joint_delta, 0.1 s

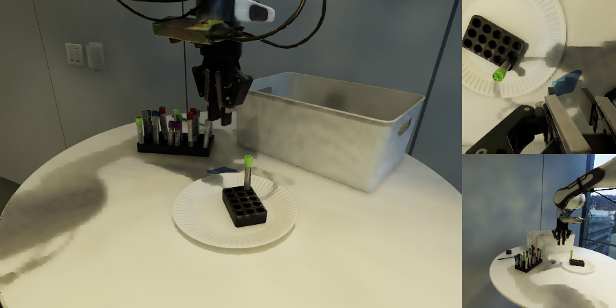R joints -1 -14 -12 -126 -4 113 10, 468 -116 146, -1 0 -100, 37 93 0, 30. Camera -57 -355 346, 83 34 -44, 39 -92 3

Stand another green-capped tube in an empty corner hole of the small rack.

R516541519538514497538499
